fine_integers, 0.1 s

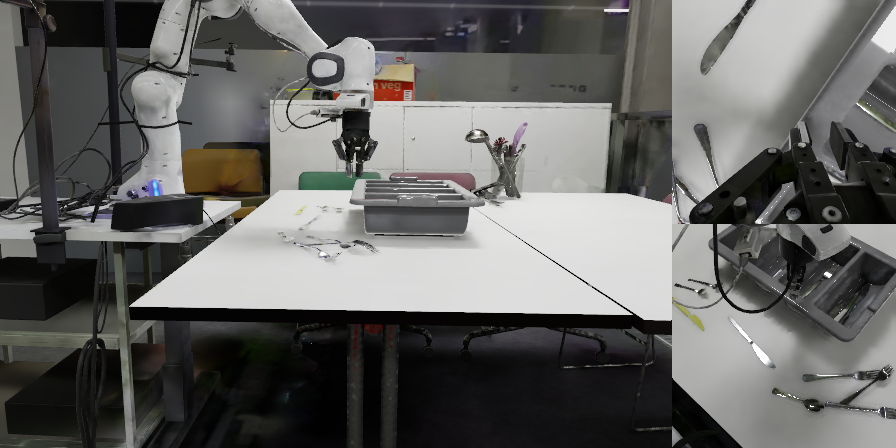R 570 -96 153, -3 1 -100, 86 52 -2, 23. Camera 607 -1456 266, -6 98 -18, 100 6 0
57029,-9574,15304,-15294,-27074,128,2284

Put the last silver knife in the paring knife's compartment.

49070,-5777,14607,-21663,-22784,-37,2266
